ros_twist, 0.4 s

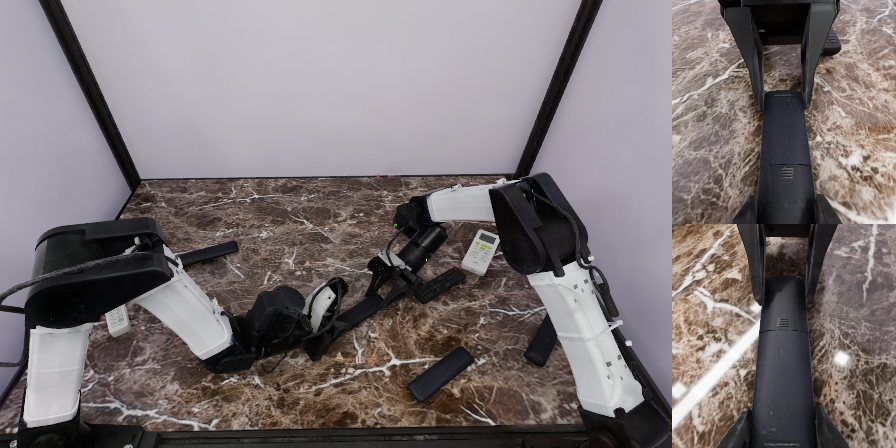R 300 -85 14, -51 63 -58, 78 63 0, 37. L 239 -9 20, 53 -70 -47, -79 -61 1, 35. Camera -174 -20 663, 73 3 -68, 4 -100 -1

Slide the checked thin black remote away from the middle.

right_twist: {linear: {x: 0.002, y: -0.002, z: 0.001}, angular: {x: 0.00, y: 0.00, z: -0.01}}
right_gripper: {position: 0.000}
left_twist: {linear: {x: 0.016, y: -0.008, z: 0.003}, angular: {x: -0.01, y: -0.01, z: -0.02}}
left_gripper: {position: 0.025}
